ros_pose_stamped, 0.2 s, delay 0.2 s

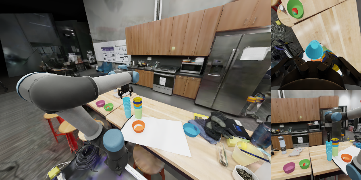R 353 165 254, 0 0 -100, 88 -47 0, 85. Camera -202 -306 678, 75 49 -44, 52 -85 -5
pose: {position: {x: 0.3529, y: 0.1653, z: 0.2539}, orientation: {x: 0.857, y: 0.515, z: 0.000, w: 0.001}}
gripper: {position: 0.0848}

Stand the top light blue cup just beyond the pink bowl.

pose: {position: {x: 0.3522, y: 0.1662, z: 0.2362}, orientation: {x: 0.857, y: 0.515, z: -0.001, w: 0.001}}
gripper: {position: 0.0850}
